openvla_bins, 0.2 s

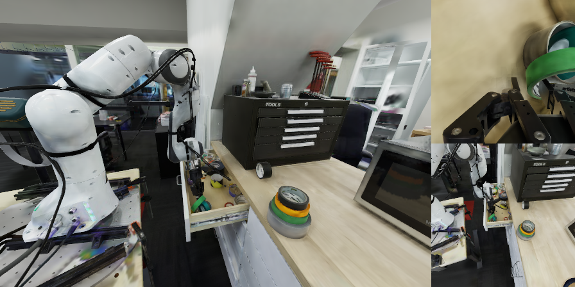R -86 311 801, 19 97 -15, -28 -9 -95, 27. Camera 457, 3 -93 -36

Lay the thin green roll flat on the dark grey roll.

128 128 128 128 128 127 0
